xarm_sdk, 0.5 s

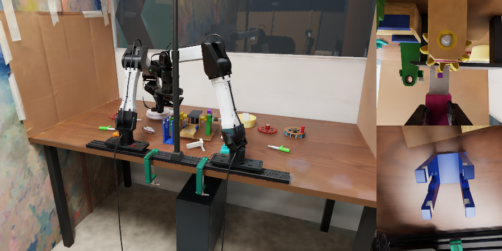R 149 109 175, 10 8 -99, -13 -99 -10, 79. L 357 154 128, 2 -86 -51, 100 4 -2, 17. Camera -982 -405 575, 88 32 -36, 34 -94 0
right.set_servo_cartesian([149.4, 108.7, 174.7, -174.4, -5.0, -7.9])
right.set_gripper_position(713)
left.set_servo_cartesian([357.0, 154.1, 128.5, -177.2, 59.5, 94.8])
left.set_gripper_position(155)

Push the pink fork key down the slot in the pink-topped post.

right.set_servo_cartesian([169.8, 110.5, 143.1, -179.0, -14.8, -3.6])
right.set_gripper_position(720)
left.set_servo_cartesian([362.1, 151.0, 128.7, -177.1, 61.0, 95.4])
left.set_gripper_position(0)
